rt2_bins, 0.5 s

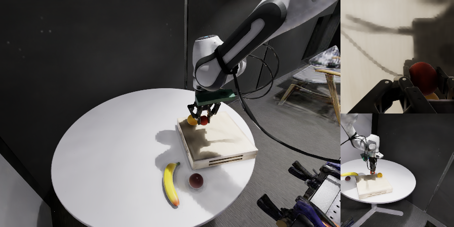R 618 77 132, -4 -3 -100, 45 89 -5, 41. Camera 220 526 585, 68 -46 -57, -59 -81 -4

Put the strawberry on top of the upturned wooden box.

0 127 122 92 129 128 129 252
